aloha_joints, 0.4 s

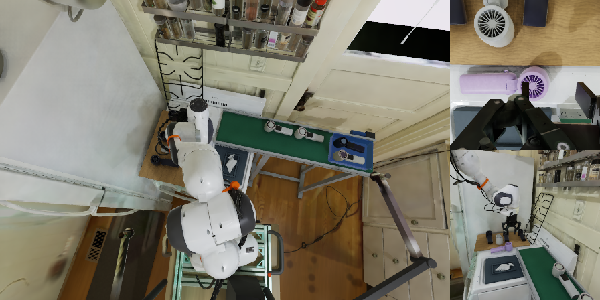R joints 12 7 4 -129 12 138 107, 521 179 158, 1 16 -99, 98 -17 -2, 55. Camera 132 -7 1152, 31 3 -95, 6 -100 -1
[0.208, 0.124, 0.078, -2.244, 0.201, 2.402, 1.870, 0.63]

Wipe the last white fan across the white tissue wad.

[0.245, 0.072, 0.160, -2.367, 0.487, 2.550, 1.740, 0.63]
